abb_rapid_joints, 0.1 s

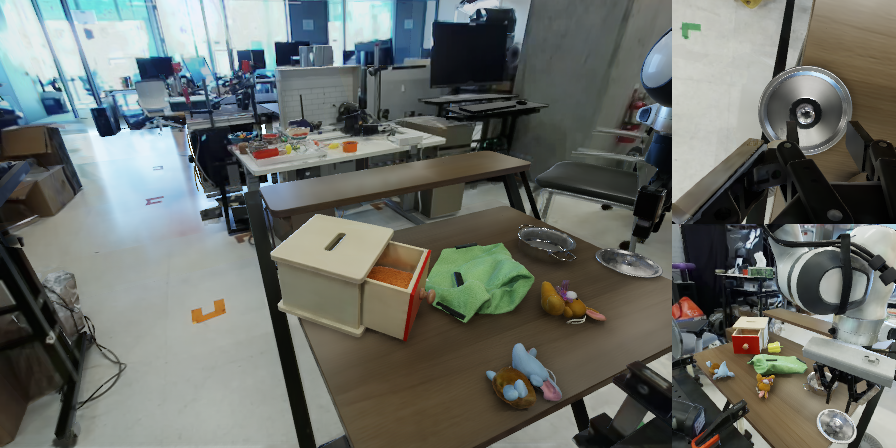R joints -13 41 -9 -113 12 153 -42, 545 -235 81, -2 -1 -100, -19 98 0, 41. Camera 261 454 370, 84 -30 -46, -36 -93 -3
MoveAbsJ [-13.1,41.5,-9.3,-113.0,12.3,153.3,-42.0], vmax, fine, tool0;
g_MoveTo 41.0;

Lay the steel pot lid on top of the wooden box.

MoveAbsJ [-14.1,41.8,-8.4,-112.4,13.3,154.3,-43.1], vmax, fine, tool0;
g_MoveTo 41.5;
